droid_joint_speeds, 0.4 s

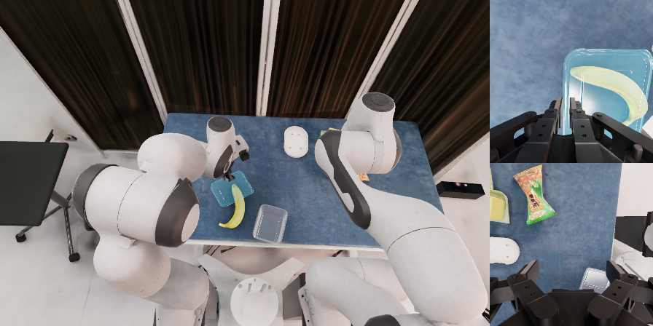R joints -1 -40 0 -153 -1 113 45, 336 -258 318, 1 -1 -100, -100 1 -1, 85. L joints -15 0 -4 -150 0 149 -3, 406 111 117, -2 0 -100, -87 -49 2, 9. Camera -108 41 1160, 48 0 -88, 1 -100 1

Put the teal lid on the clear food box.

[0.00, 0.00, 0.00, 0.00, 0.00, 0.00, 0.00, 0.00, -0.23, -0.31, -0.44, -0.33, -0.24, 0.03, -1.57, 1.00]
